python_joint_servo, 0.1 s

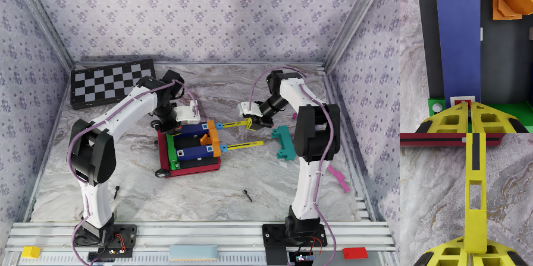R joints 4 122 95 -69 -34 -97, 376 -183 69, -13 54 -83, 98 18 -3, 0. L joints -31 111 95 -66 11 50, 330 79 119, 3 -23 -97, -99 -17 1, 0. Camera -170 -2 953, 50 0 -86, 0 -100 0
right.servo_j([0.078, 2.130, 1.662, -1.202, -0.585, -1.700])
right.gripper.move(0.000)
left.servo_j([-0.543, 1.931, 1.662, -1.155, 0.193, 0.872])
left.gripper.move(0.000)

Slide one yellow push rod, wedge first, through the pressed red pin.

right.servo_j([0.122, 2.090, 1.648, -1.159, -0.602, -1.627])
left.servo_j([-0.543, 1.950, 1.663, -1.155, 0.191, 0.872])
